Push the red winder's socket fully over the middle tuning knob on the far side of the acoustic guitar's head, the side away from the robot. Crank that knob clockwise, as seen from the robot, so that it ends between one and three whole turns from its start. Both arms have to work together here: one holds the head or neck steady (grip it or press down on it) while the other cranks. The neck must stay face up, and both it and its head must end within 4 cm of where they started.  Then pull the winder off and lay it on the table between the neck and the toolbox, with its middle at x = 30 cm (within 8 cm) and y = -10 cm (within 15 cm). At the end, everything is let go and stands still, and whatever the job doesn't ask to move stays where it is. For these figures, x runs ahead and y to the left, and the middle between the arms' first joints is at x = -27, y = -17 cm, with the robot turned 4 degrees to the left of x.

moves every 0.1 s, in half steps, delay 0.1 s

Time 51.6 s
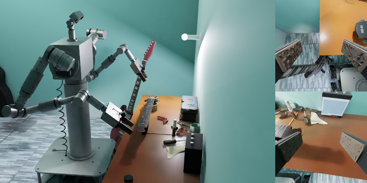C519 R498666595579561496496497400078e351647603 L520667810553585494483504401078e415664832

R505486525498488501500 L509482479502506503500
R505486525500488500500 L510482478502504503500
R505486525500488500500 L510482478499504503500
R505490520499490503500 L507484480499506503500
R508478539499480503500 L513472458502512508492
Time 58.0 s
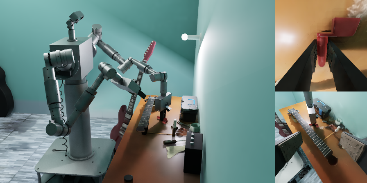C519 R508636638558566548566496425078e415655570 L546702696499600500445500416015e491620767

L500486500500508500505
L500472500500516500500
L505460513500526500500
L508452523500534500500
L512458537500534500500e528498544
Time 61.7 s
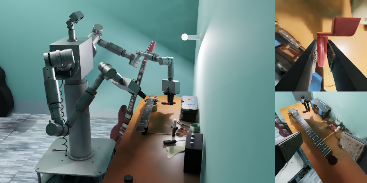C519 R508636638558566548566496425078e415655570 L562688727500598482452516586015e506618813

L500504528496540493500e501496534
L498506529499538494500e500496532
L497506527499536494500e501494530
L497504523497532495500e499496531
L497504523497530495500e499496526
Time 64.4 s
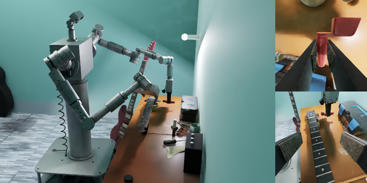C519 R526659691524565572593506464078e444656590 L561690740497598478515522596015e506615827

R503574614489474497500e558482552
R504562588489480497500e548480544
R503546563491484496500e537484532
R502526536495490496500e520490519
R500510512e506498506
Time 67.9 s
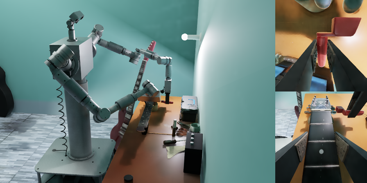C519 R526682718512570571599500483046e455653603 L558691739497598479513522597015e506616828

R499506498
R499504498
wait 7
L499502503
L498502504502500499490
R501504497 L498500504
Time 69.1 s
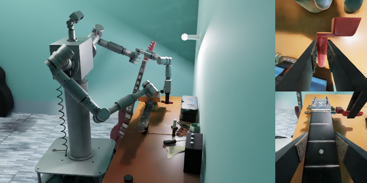C519 R526682719512569571599500483046e455653603 L557691739497598479513521597015e505616828

L498500504
L498502504
L498502504
L497500502
L496500500
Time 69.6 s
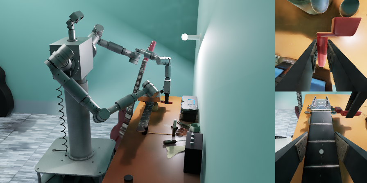C519 R526682719512569571599500483046e455653603 L557691740497598479513521597015e505616829

L496500500
L496500500502502499490
L494500501
L496500500
L497500502
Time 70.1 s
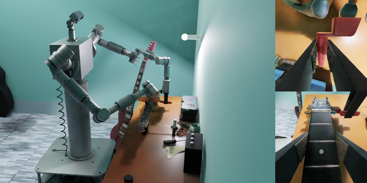C519 R526682719512569571599500483046e455653603 L555691740498598480514520597015e505616830

L497500502
L496500500
L496500500
L494500501
L496500500
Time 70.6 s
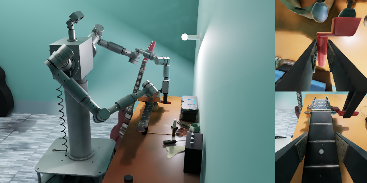C519 R526682719512569571599500483046e455653603 L554691740498598480514520597015e505616830

L497500502
L496500500
L496500500
L496500500
L494500501
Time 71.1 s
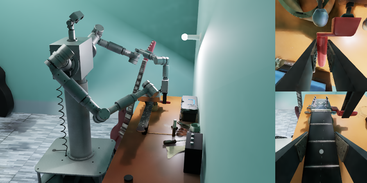C519 R526682719512569571599500483046e455653603 L553691740498598480514520597015e504617831

L497500502
L497500502
L496500500
L496500500
L494500501
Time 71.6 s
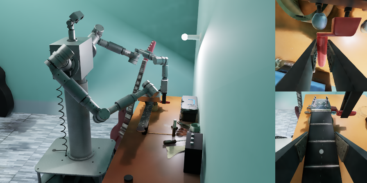C519 R526682719512569571599500483046e455653603 L552691741498598480514520597015e504617832

L494500501
L496500500
hold
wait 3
L498508501514500508490
L498516504528502516490
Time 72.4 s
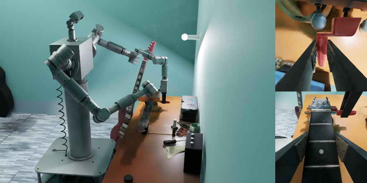C519 R526682719512569571599500484046e455654603 L552691742498598482513518597015e504617831

L496514498532504516490
L497512495532504516490
L500506496517504509514
L502502496
L501500497500500500490
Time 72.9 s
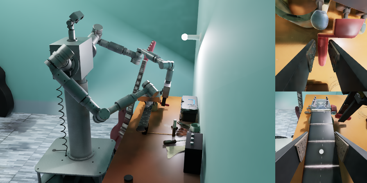C519 R526682719512569571599500484046e455654603 L551695742485599505515497599026e509612811

L502500499500500500485
L502500499500500500495
hold
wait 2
L500504500485496502500
L499510498470494503500
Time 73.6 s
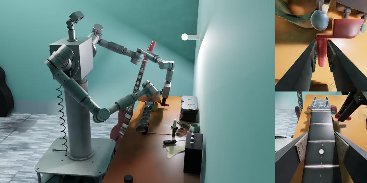C519 R526682719512569571599500484046e455654603 L550695742484599503514500599016e508613812

L498514501467490503500
L498518504469488502500
L499520510488490500500
L500518516507492496500
L502510512521494493500
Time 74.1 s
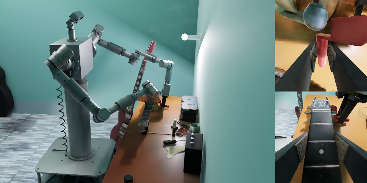C519 R526682719512569571599500484046e455654603 L550698742485597481505520598017e505618825

L504508511530496492500
L505502509533498493500
L505502509534498492500
L504500507534500492500
L504500507533500493500
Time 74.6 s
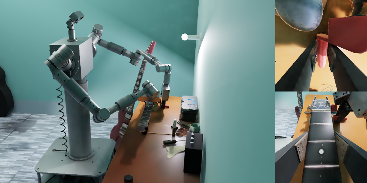C519 R526682719512569571599500484046e455654603 L551701746491599509502491600016e507615814

L503496505533500493500
L504494507534500492500
L500496500504500500509
L496500493474498508509
L498504504467496510500
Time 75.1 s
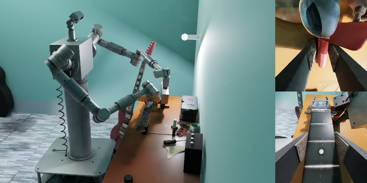C519 R526682719512569571599500484046e455654603 L551700747494596526501474596023e507613803

L500504512466496508500
L499504514473494506500
L502506520480490505500
L502504515488492502500
L501500513493496500500
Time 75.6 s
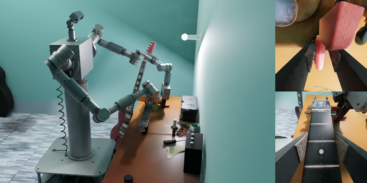C519 R526682719512569571599500484046e455654603 L551701749488599501497499600025e506616821

L501500518493496500500
L501500513494498501500
L501500513500498500500
L501502518503498498500
L501502513
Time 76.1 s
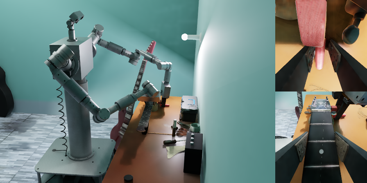C519 R526682719512569571599500484046e455654603 L551701752488599496494503600025e505617827

L501502513503502498500
L501502518504504495500
L501500513501502495500
L501500506501500497489
L501500502502500499489
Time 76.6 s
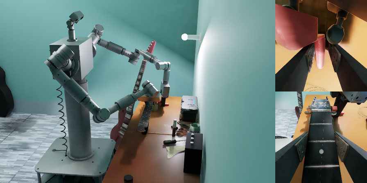C519 R526682719512569571599500484046e455654603 L551701756491600499496501600021e504617830

L500500500500500500495
hold
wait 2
L504494500510512497500
L508488498518524492500
L510482497525522491500
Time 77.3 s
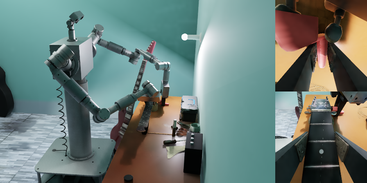C519 R526682719512569571599500484046e455654603 L552701757493600504501496600016e505616828

L508480498526518490500
L505488497517512493500
L503490498519506496500
L502486503528506493500
L501482502533506493500
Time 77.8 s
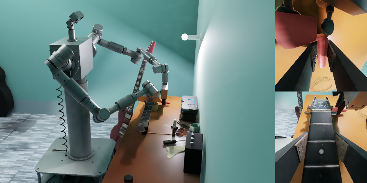C519 R526682719512569571599500484046e455654603 L553698758502596526512474596016e508612816

L501482502533504493500
L500482500531502494500
L497482499532502496500
L498488497519502496500
L496488493512502498500
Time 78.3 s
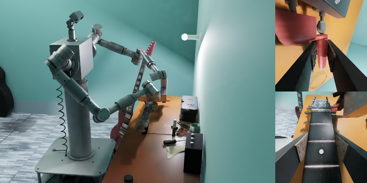C519 R526682719512569571599500484046e455654603 L553694759508585553512447584016e508610798

L496484498518500499500
L496486498513502499500
L496494498
hold
hold
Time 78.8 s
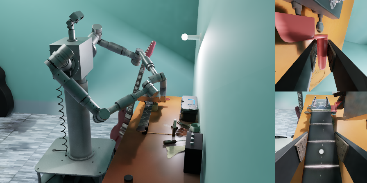C519 R526682719512569572599500484046e455654603 L553691758510579560512439578016e507609791

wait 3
L499506498496498514500
L497512499491498524500
L497508499491498517500
L500508500493498516500
L499510498490498519500
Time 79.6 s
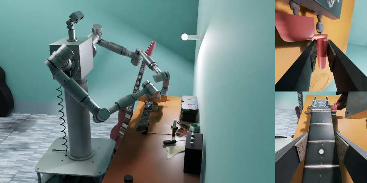C519 R526682719512569572599500484046e455654603 L553693759498583556518445582016e507609790

L496510498491498517500
L499506498496500509521
L502500499499500503521
L500500500500498500506
hold
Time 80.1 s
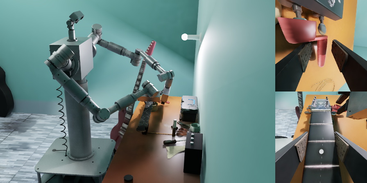C519 R526682719512569572599500484046e455654603 L552694758490585552524451584037e506609788

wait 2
L502504499484500496500
L503508501467500494500
L504506502462498499500
L503508510465494499500
L502506508481494499500
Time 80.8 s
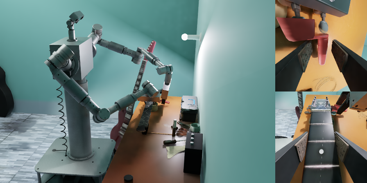C519 R526682719512569572599500484046e455654603 L553695757492594532522471593037e509609806

L501506506482496501500
L501506497474496503500
L502504499477494504500
L498506501474492503500
L499506498468492504500
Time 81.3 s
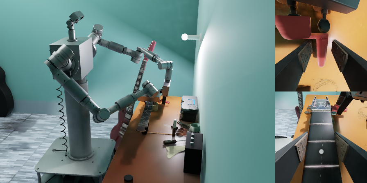C519 R526682719512569572599500484046e455654603 L553696757489599510518492598037e508612822

L498506501480494502500
L500504500479494503500
L501502497469492506500
L501502497466492508500
L502504499466494508500
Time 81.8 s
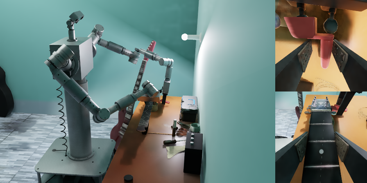C519 R526682719512569572599500484046e455654603 L552697755485597483512519597037e503617835

L501500497464492509500
L498502497464492509500
L498500497465494511500
L498500497463496512500
L499502498481496506500
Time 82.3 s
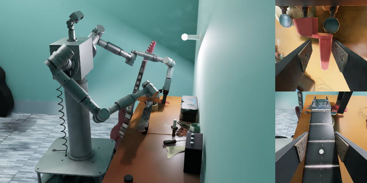C519 R526682719512569572599500484046e455654603 L552696754478584450505552585037e496623844

L500502500
hold
hold
hold
hold
L503498498500500500487
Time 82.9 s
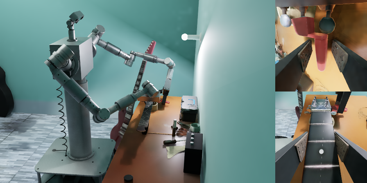C519 R526682719512569572599500484046e455654603 L552697754477581446502556583037e494625845

L505496497500500500487
L503498498500500500485
L502500499500500500487
L500500500500500500495
hold
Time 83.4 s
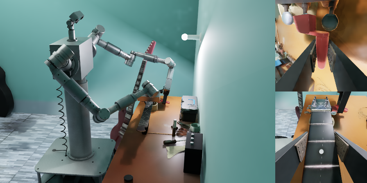C519 R526682719512569572599500484046e455654603 L553696754478581446502556583016e495625845

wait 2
L500492500498502488500
L499484503496502477500
L496484505498502476500
L495486503499504478500
L495486503502506480500
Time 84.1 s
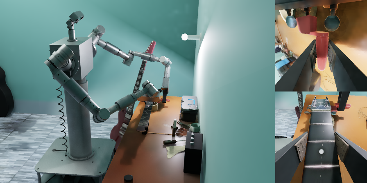C519 R526682719512569572599500484046e455654603 L553693753490582444513557581016e491625852

L496484500503506482500
L496482498506508483500
L495484496512510484500
L496486493519508489500
L496486489524506493500
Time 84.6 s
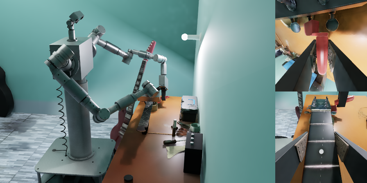C519 R526682719512569572599500484046e455654603 L552689754500588452527547584016e490623855

L497486486529508495500
L497486483535508496500
L495490480535508496500
L496490477532508496500
L496494477532506496500
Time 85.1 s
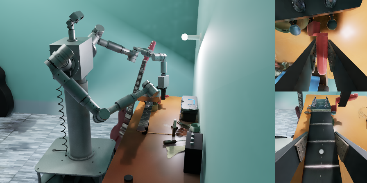C519 R526682719512569572599500484046e455654603 L552687752501598481534517593017e501615842

L498498476535506496500
L495500475534502499500
L496502472531500501507
L497506474526500501500
L496508477523498503500
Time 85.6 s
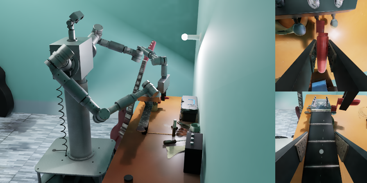C519 R526682719511569571599500484046e455654603 L551687748501599513537488592017e509609819

L496510481518498503500
L497512483514500504500
L497516486512498505500
L498516488509494504500
L499516489505492504500
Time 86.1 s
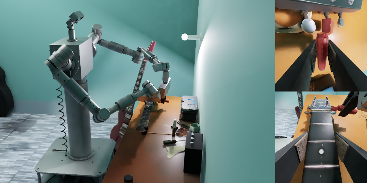C519 R526682719511569571599500484046e455654603 L551691744497596528537475590017e510608802

L499518494502492503500
L499512498
L499510498501494502500
L500512500503490501500
L500512500503490501500
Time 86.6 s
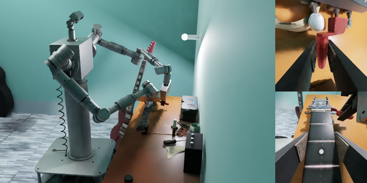C519 R526682719512569571599500484046e455654603 L550694743493595530532474591016e509609796

L501512502502492499500
L499510503503492498500
L499510503503492498500
L501510502503492498500
L499508503505494497500
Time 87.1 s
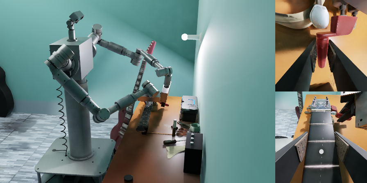C519 R526682719512569571599500484046e455654603 L551696743492595531525471592016e508609794

L499506503505494497500
L501504502503494498500
L499504503503496498500
L500504504504496495500
L500506504504496495500
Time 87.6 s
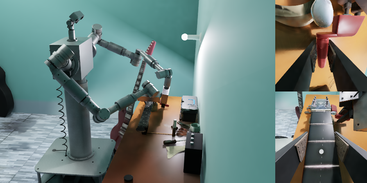C519 R526682719512569571599500484046e455654603 L551698744493593535519467592016e507610791

L499504503
L499502503505498497500
L501502506508498498500
L500502504508500498500
L500502504510500497500
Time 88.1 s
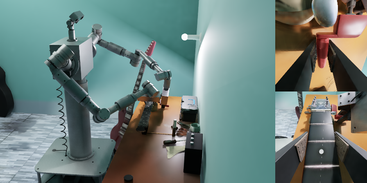C519 R526682719512569571599500484046e455654603 L551699745495592539516462591016e506610789

L500502504510498497500
L500500504507498496500
L500500504505500497500
hold
hold
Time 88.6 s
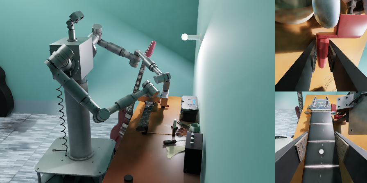C519 R526682719512569571599500484046e455654603 L551699746497589545514456589016e505611785

hold
hold
L503496498499504487490
L509490495498510476490
L511492499497510479495
L516496500498506485495
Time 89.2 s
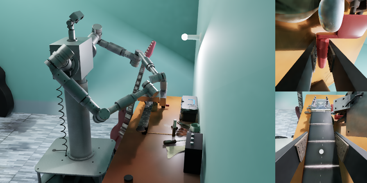C519 R526682719512569571599500484046e455654603 L552698745508589544514455588015e506611790

L517498497499502494495
L520498498499500498504
R499502498498500501520 L520498498
R499502498498500501520 L520500495
R496490489500500500513 L514492488486500499500
